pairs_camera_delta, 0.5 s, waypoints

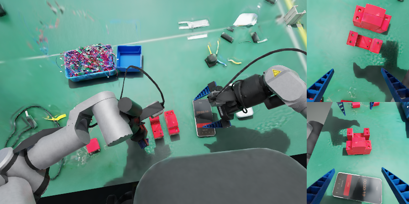R 176 37 788, -67 37 64, -25 -93 28, 101. L -52 92 783, 21 17 96, 53 81 -26, 100. Camera 873, 0 -30 -95

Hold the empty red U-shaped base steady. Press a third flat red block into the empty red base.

R: position x=-30 y=+7 z=+1 rotation rx=-0.5 ry=-0.4 rz=+0.4 grip=+1 | L: position x=-107 y=+23 z=-1 rotation rx=-13.0 ry=-22.3 rz=-38.7 grip=+1
